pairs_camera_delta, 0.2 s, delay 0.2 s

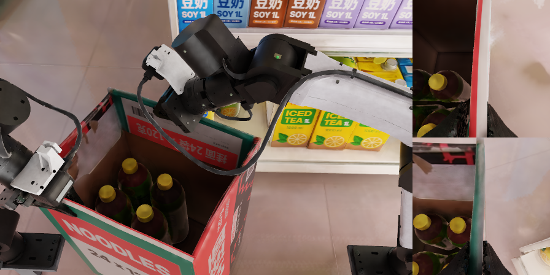R -81 -49 657, -69 17 71, 42 -70 58, 11. L -199 105 552, 62 63 46, -40 76 -50, 15. Camera 925, 0 -60 -80

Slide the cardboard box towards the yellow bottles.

R: position x=-6 y=+12 z=+16 rotation rx=+3.3 ry=+2.4 rz=+4.1 grip=-11 | L: position x=-11 y=+18 z=+20 rotation rx=-2.3 ry=+0.8 rz=+6.0 grip=-15
